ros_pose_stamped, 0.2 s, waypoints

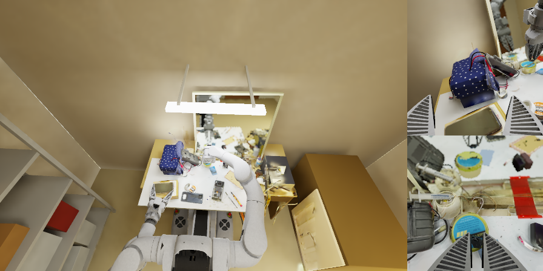R 687 -41 81, 39 -1 -92, -1 -100 0, 17. L 370 251 226, 94 -2 -34, -13 -95 -29, 119. Camera -96 -50 1313, 65 4 -76, 5 -100 -1
right_pose: {position: {x: 0.6871, y: -0.0414, z: 0.0807}, orientation: {x: 0.980, y: -0.003, z: 0.199, w: 0.002}}
right_gripper: {position: 0.0168}
left_pose: {position: {x: 0.3705, y: 0.2512, z: 0.2264}, orientation: {x: -0.807, y: 0.136, z: -0.568, w: 0.083}}
left_gripper: {position: 0.1187}

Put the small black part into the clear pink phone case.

right_pose: {position: {x: 0.6900, y: -0.0400, z: 0.0872}, orientation: {x: 0.979, y: -0.006, z: 0.202, w: -0.001}}
right_gripper: {position: 0.0116}
